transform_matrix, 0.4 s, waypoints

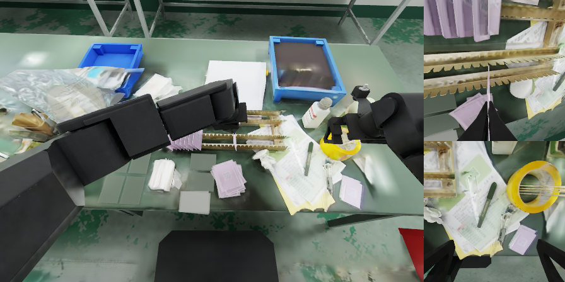R 479 -344 171, 17 0 -99, 0 -100 0, 99. L 544 -45 113, -3 -26 -97, -2 -97 26, 1. Base. Camera 217 24 618, 50 0 -87, 0 -100 0
right matrix: 0.985 0.000 0.170 0.479 0.001 -1.000 -0.005 -0.344 0.170 0.005 -0.985 0.171; gripper: 0.099
left matrix: 0.999 -0.023 -0.029 0.544 -0.030 -0.966 -0.257 -0.045 -0.022 0.258 -0.966 0.113; gripper: 0.001
base: 0.000 0.000 0.000

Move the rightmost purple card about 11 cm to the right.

left matrix: 1.000 -0.026 -0.014 0.550 -0.029 -0.966 -0.256 -0.049 -0.007 0.256 -0.967 0.108; gripper: 0.000
base: 0.000 0.000 0.001
